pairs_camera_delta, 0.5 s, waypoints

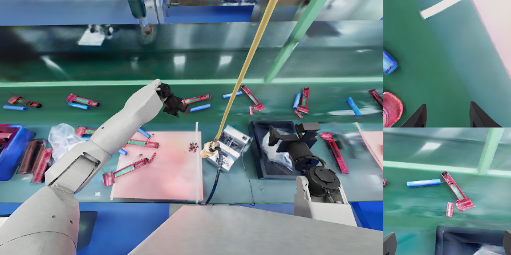R 355 1 513, 5 -71 71, 99 -5 -11, 89. L -71 -81 766, 30 41 86, -49 84 -23, 36. Base. Head 0 62. Camera 748, 0 -46 -89

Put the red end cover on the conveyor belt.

R: position x=+0 y=+0 z=+0 | L: position x=-43 y=+64 z=-30 rotation rx=+7.8 ry=+7.7 rz=+29.9 grip=-1 | base forward=+0 left=+0 turn_left=+0.0 | head pan=+0.0 tilt=+0.1
